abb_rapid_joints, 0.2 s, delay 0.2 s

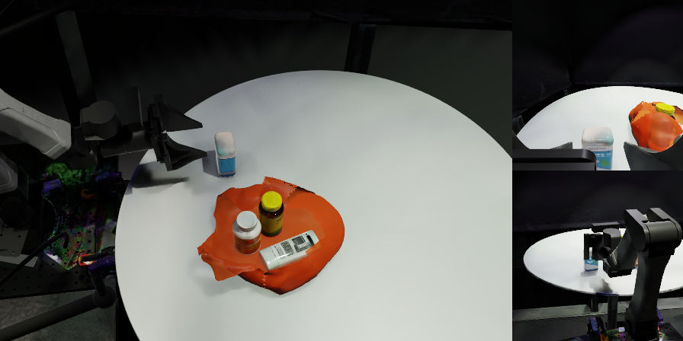R joints 16 80 28 56 1 0, 405 109 110, 97 25 7, 25 -97 -1, 74. Camera 583 -723 1172, -4 58 -81, 100 8 1
MoveAbsJ [15.5,79.9,28.2,55.9,1.0,0.2], vmax, fine, tool0;
g_MoveTo 73.8;

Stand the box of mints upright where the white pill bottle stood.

MoveAbsJ [15.2,79.7,28.5,56.0,0.2,0.1], vmax, fine, tool0;
g_MoveTo 74.0;
